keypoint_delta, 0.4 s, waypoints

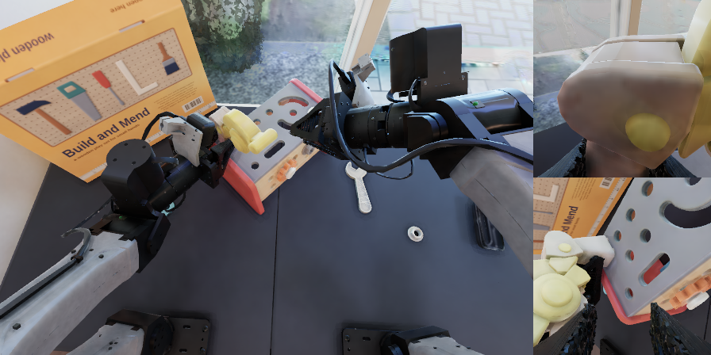R 51 377 239, -73 60 32, 64 77 0, 36. L -89 435 270, 60 22 77, 79 -5 -61, 37. Camera 614, -2 92 39, 100 3 0

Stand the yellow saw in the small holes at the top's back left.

R500500500497497500503504500 L500502499516501488484503513
